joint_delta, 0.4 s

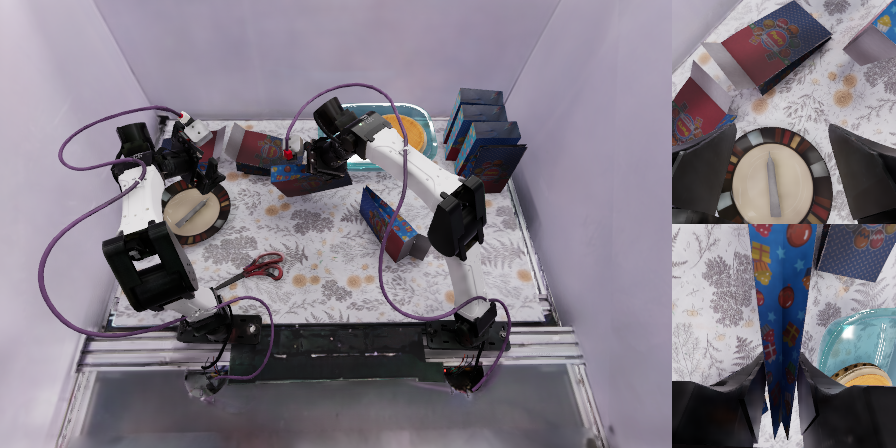R joints 44 121 119 -56 -14 -50, 362 59 182, 21 51 -83, 96 6 27, 25. L joints 24 82 64 -34 52 54, 361 341 203, 68 -56 -48, -69 -71 -16, 90. Camera -220 27 942, 49 0 -87, 2 -100 1

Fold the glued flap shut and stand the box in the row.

R470451506439590481475 L502501501489496505501
